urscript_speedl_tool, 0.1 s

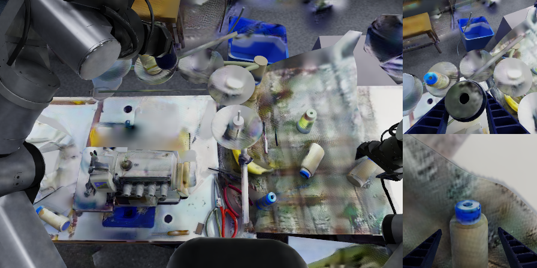R 533 909 226, 4 100 3, 67 0 -74, 82. L -109 468 409, 27 74 61, 92 -1 -40, 46. Camera 938, -4 93 36, 100 4 0

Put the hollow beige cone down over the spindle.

speedl(in_tool([-0.009, -0.006, 0.030, 0.03, -0.06, 0.04]), a=5) # right
rq_move(82) # right
speedl(in_tool([0.005, -0.274, 0.005, 0.22, 0.11, -0.12]), a=5) # left
rq_move(253) # left
